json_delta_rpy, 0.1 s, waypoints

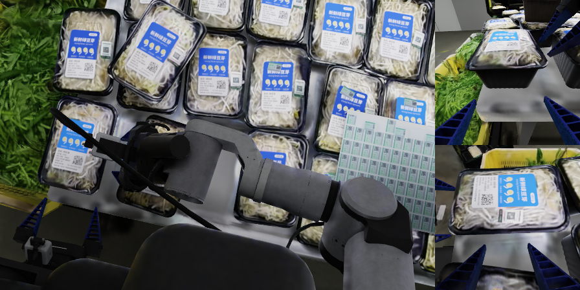R 262 214 62, 1 64 -77, 100 0 1, 66. L 144 293 27, 96 3 -26, 4 -100 0, 103. Camera 143 -12 1122, 17 4 -98, 21 -98 0

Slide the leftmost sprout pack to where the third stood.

{"right": {"position": {"x": -2.3, "y": 1.0, "z": -0.8}, "rotation": {"roll": 0.1, "pitch": 0.2, "yaw": 0.1}}, "left": {"position": {"x": -0.6, "y": -0.2, "z": 0.3}, "rotation": {"roll": 0.0, "pitch": 0.0, "yaw": -0.1}, "grip": 1.00}}
